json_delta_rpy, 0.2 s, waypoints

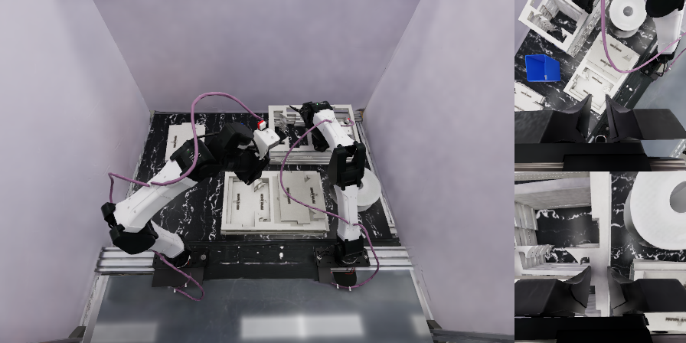R 454 -275 116, 8 -62 -78, -100 0 -10, 34. L 189 25 340, 42 -61 -67, -83 -56 0, 30. Camera -191 35 956, 52 -2 -85, 0 -100 2

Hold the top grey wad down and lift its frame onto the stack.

{"right": {"position": {"x": -2.1, "y": -1.7, "z": -20.3}, "rotation": {"roll": 0.9, "pitch": 3.9, "yaw": 0.0}, "grip": 0.00}}
